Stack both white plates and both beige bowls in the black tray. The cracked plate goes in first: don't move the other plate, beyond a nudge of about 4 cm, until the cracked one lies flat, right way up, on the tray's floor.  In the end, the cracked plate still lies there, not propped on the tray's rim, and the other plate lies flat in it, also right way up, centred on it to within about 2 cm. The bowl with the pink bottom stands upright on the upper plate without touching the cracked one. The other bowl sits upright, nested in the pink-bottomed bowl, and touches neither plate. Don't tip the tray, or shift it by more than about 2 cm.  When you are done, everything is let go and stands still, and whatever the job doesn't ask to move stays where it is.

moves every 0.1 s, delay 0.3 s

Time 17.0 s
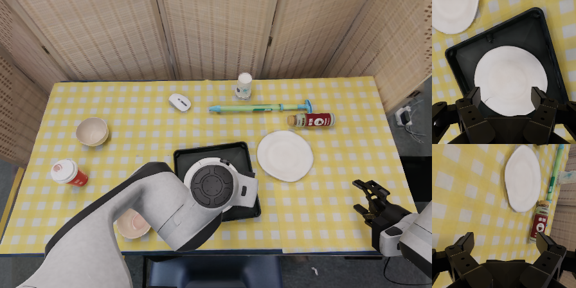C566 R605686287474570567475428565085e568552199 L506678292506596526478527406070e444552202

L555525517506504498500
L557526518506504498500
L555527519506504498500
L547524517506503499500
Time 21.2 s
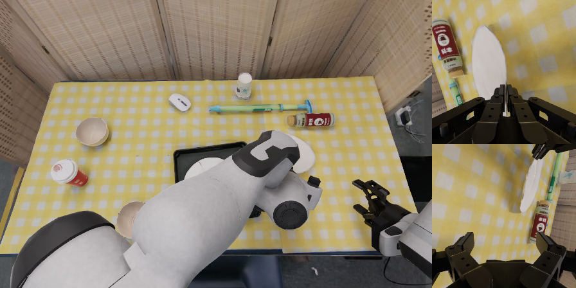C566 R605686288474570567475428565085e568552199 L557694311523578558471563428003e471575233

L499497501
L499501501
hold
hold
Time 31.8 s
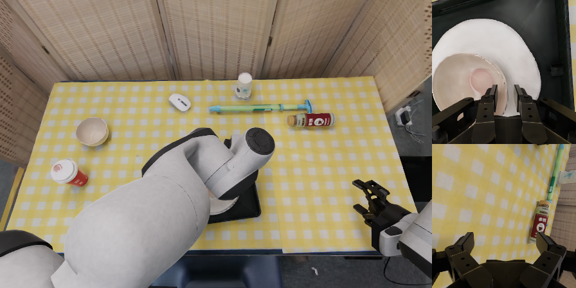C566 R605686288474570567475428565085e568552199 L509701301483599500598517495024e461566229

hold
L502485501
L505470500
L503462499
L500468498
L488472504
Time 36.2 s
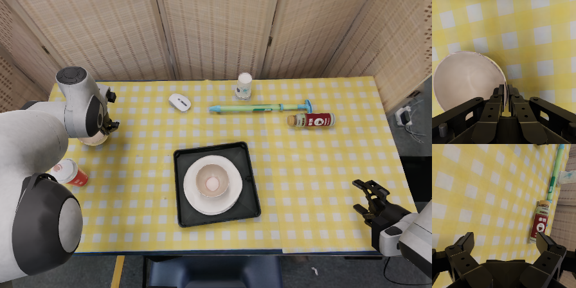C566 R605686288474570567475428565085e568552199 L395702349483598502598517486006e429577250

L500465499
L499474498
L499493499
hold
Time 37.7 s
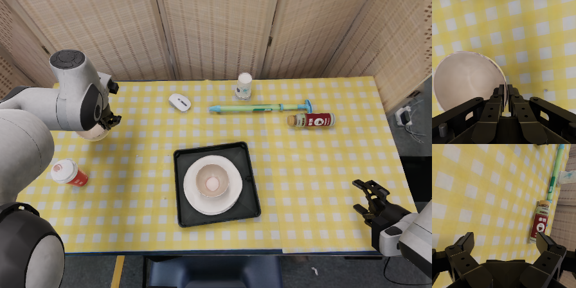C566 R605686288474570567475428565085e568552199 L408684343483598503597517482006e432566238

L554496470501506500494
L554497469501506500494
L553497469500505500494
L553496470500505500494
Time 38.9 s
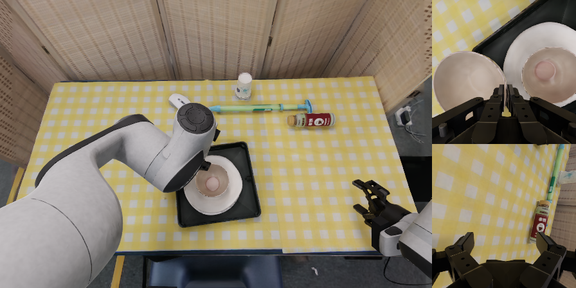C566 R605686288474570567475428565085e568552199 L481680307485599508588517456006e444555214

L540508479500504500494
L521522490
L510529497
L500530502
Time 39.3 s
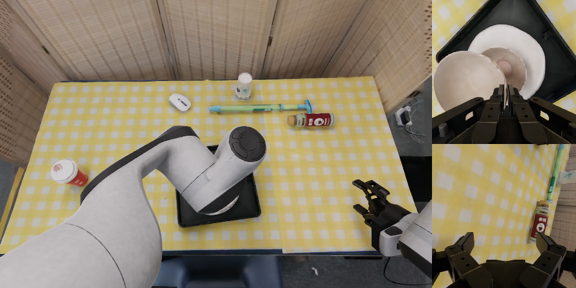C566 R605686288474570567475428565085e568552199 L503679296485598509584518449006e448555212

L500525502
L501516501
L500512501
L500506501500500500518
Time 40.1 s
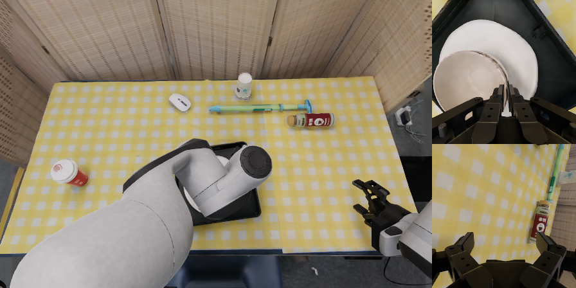C566 R605686288474570567475428565085e568552199 L507695294485598509584518448011e455560220

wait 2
L502486498
L504471496
L496458486500500500525
L486458478500500500525
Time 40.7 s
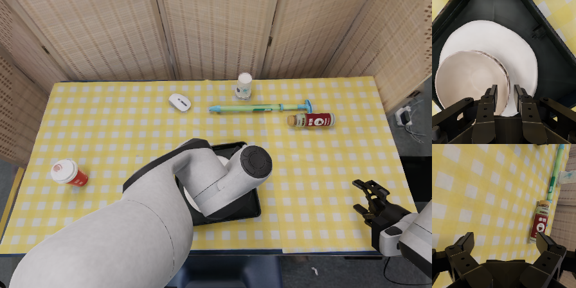C566 R605686288474570567475428565085e568552199 L507694294485598509584518448024e454559219

L480464474500500500540
L482467476499501499538
L488476482499501500540
L491484488500500500532
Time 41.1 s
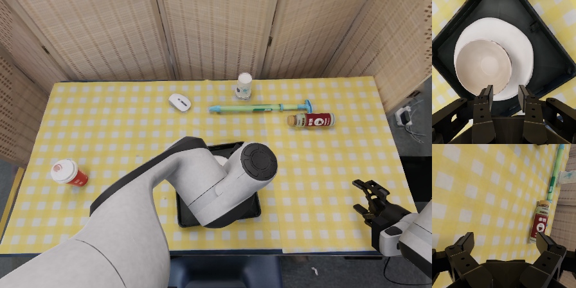C566 R605686288474570567475428565085e568552199 L504678288484598510584518448040e447554208

L496495494500500500523
L499499498500500499514
L501501500499500499506
hold
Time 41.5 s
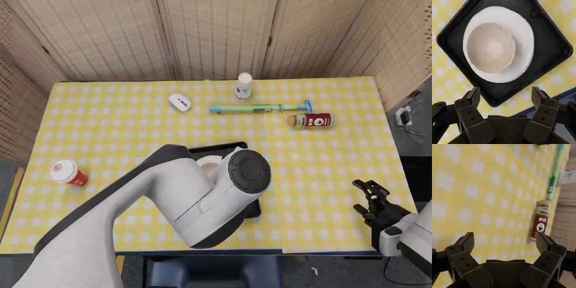C566 R605686288474570567475428565085e568552199 L499669281484598510583518448075e440551197

hold
hold
hold
hold
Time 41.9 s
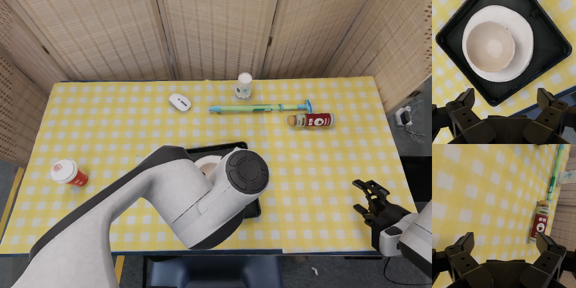C566 R605686288474570567475428565085e568552199 L499669281485598509583518448085e439551196

hold
hold
hold
hold
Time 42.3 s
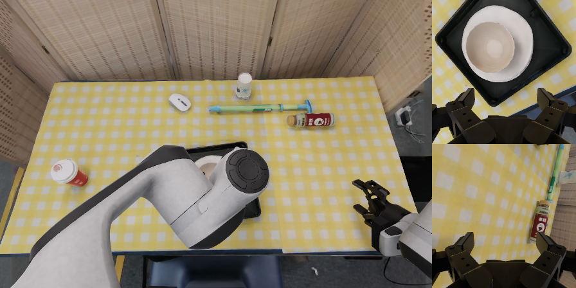C566 R605686288474570567475428565085e568552199 L499669281485598509583517448085e439551196

hold
hold
hold
hold
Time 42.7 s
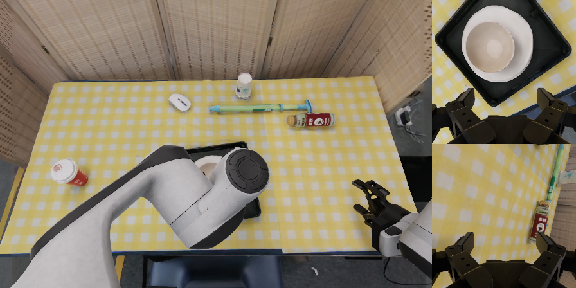C566 R605686288474570567475428565085e568552199 L499669281485599509583517448085e439551196

hold
hold
hold
hold
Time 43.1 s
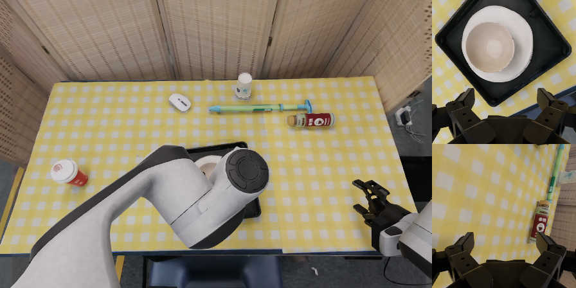C566 R605686288474570567475428565085e568552199 L499669281485599509583517448085e439551196

done
